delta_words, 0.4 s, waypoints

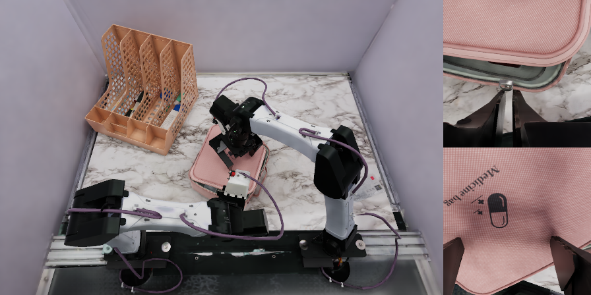R 58 746 382, -9 99 12, 79 0 61, 88. L 32 765 233, 14 67 72, 98 1 -20, 11. Camera 854, 0 87 49, 100 0 0

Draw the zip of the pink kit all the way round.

R right 5 down 15 near 6 tipnear 2 ccw 1 tipright 2 open 1 L right 18 near 5 tipaway 1 ccw 27 tipleft 2 close 4
